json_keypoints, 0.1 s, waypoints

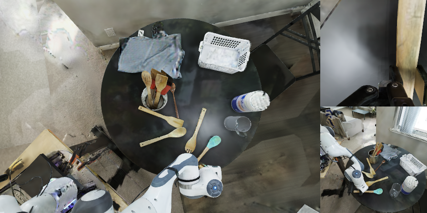R 559 -480 22, -1 -1 -100, 0 100 -1, 18. Camera 620 -129 1005, 6 5 -100, 66 -75 0
{"arm": {"points": [560.0, -478.7, 142.5, 559.3, -498.5, 22.6, 559.2, -460.6, 22.4]}}

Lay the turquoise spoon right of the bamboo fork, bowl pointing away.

{"arm": {"points": [559.5, -478.5, 143.3, 559.0, -489.6, 23.4, 558.9, -469.4, 23.2]}}
